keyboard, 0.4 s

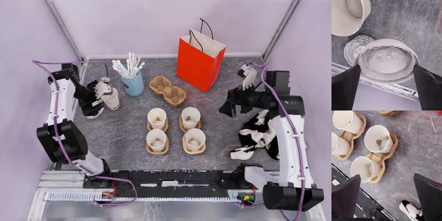R 224 676 404, -61 60 53, 78 30 56, 85. L -353 786 474, 30 93 20, 34 9 -93, 79. Camera 953, -3 87 49, 100 3 0

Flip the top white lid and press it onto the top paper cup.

R> a28 f10 w8 k6 q3 j7 L> d38 r11 s13 i6 l8 z4
